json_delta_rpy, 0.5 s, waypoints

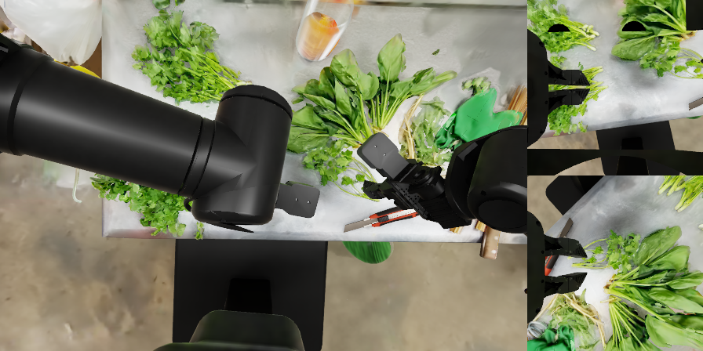R 266 -285 63, 2 0 -100, 76 -65 1, 35. L 246 33 130, 4 12 -99, -98 19 -2, 6. Camera 288 -6 749, -4 -2 -100, 6 -100 2

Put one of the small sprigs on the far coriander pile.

{"right": {"position": {"x": -6.6, "y": -2.3, "z": -38.0}, "rotation": {"roll": 0.2, "pitch": 0.9, "yaw": 0.0}, "grip": 0.29}, "left": {"position": {"x": 78.0, "y": 5.0, "z": 9.7}, "rotation": {"roll": -0.8, "pitch": -4.1, "yaw": 0.2}, "grip": 0.02}}
